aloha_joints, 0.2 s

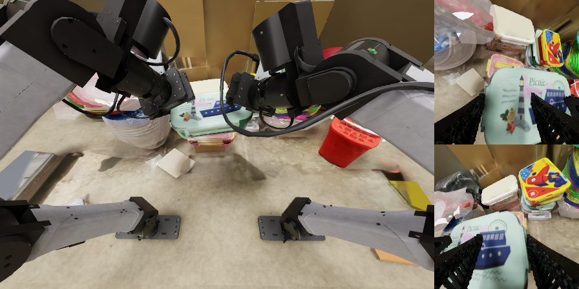R joints 42 62 77 -53 15 40, 255 -57 319, 73 32 -60, 8 -91 -40, 72. L joints -34 66 89 -74 -9 -49, 238 106 317, 60 -20 -77, 18 -91 38, 73. Camera -86 1 553, 62 1 -78, 1 -100 -1
[-0.586, 1.155, 1.549, -1.291, -0.162, -0.855, 0.77, 0.734, 1.084, 1.336, -0.916, 0.255, 0.706, 0.77]

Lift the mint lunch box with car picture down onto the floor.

[-0.656, 1.029, 1.317, -1.112, -0.162, -0.926, 0.77, 0.878, 1.003, 1.151, -0.797, 0.388, 0.872, 0.77]
